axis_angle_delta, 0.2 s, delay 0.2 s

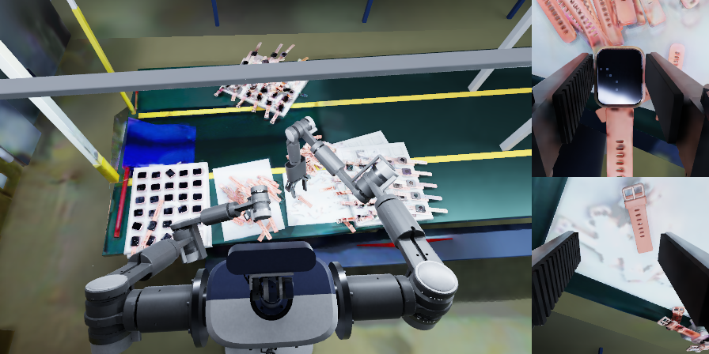R 497 -162 89, -25 -15 -96, 53 -85 -1, 54. L 393 36 100, 14 6 -99, 46 -89 1, 35. Camera -88 11 1314, 48 -2 -88, -5 -100 0

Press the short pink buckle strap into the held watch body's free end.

right position: 1.0 -1.5 -1.8; rotation: -0.11 0.09 0.99 12.1; gripper: 5.6
left position: 0.7 -1.1 0.1; rotation: 0.03 -0.14 -0.99 45.9; gripper: 0.0
